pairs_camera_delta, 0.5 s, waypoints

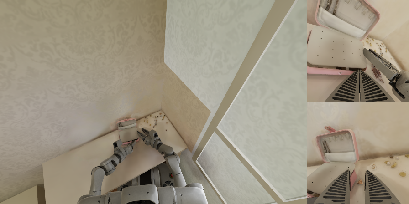R -109 244 1317, -64 -33 69, 77 -31 56, 39. L -150 318 1257, 38 -22 90, 81 -39 -44, 0. Camera 1214, -1 -63 -78

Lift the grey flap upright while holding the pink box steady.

R: position x=-1 y=+5 z=-2 rotation rx=-11.3 ry=-4.7 rz=+10.7 grip=-1 | L: position x=-3 y=+5 z=+3 rotation rx=-0.5 ry=-0.5 rz=+0.4
